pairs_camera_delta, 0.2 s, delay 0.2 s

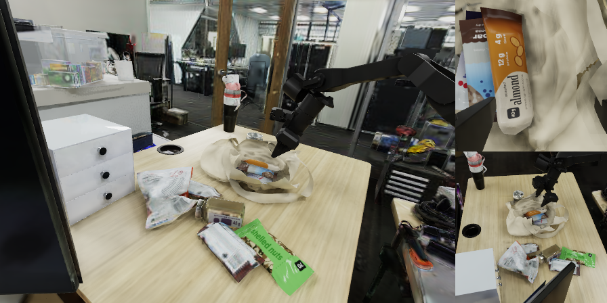R 154 -4 719, -48 74 47, 36 -33 88, 76. Camera 343, 10 -91 -39

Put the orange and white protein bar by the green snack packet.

position x=-27 y=-12 z=-31 rotation rx=-0.9 ry=-2.7 rz=-2.3 grip=-26
